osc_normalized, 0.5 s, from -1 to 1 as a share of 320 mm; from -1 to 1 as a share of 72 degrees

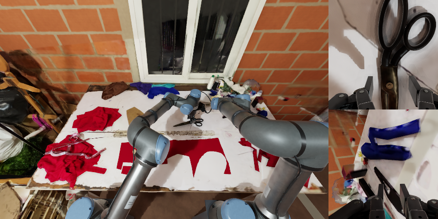R 562 -650 144, 49 -62 -61, -38 48 -79, 24. L 646 -236 31, 0 0 -100, -96 -28 0, 52. Camera -57 -35 939, 67 2 -74, 1 -100 -1

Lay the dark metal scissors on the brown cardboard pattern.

[0.000, 0.000, 0.000, 0.000, 0.000, 0.000, 0.45, 0.000, 0.001, -0.031, 0.000, 0.000, 0.000, -0.18]
